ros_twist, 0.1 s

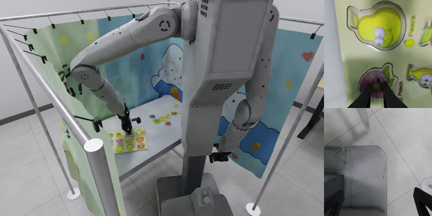R 85 -210 -210, 39 0 -92, 0 -100 0, 89. L 229 436 22, 5 -12 -99, -100 -9 -4, 16. Base. Head 17 69. Camera -868 325 968, 82 -10 -56, -12 -99 0

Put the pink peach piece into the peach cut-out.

right_twist: {linear: {x: 0.000, y: 0.000, z: 0.000}, angular: {x: 0.00, y: 0.00, z: 0.00}}
right_gripper: {position: 0.089}
left_twist: {linear: {x: 0.001, y: -0.016, z: 0.021}, angular: {x: 0.00, y: 0.00, z: 0.00}}
left_gripper: {position: 0.027}
cmd_vel: {linear: {x: 0.000, y: 0.000}, angular: {z: 0.00}}
head: {pan: 0.00, tilt: 0.00}
